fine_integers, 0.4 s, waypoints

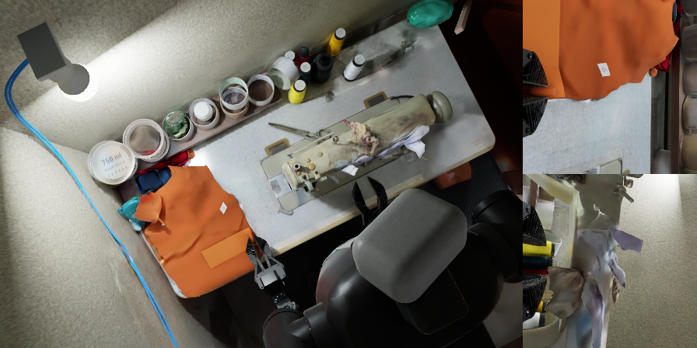R 188 -126 108, 91 5 41, 0 -99 11, 33. L 177 228 39, 84 3 -53, 4 -100 -1, 9. Camera 248 165 1269, 8 -4 -100, -44 -90 0
18784,-12629,10796,16757,1453,25873,3302,17652,22811,3879,-27325,-448,-15052,870

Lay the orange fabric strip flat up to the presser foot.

18780,-12631,10793,16752,1470,25869,3292,17053,20839,3814,-27331,-338,-15202,236
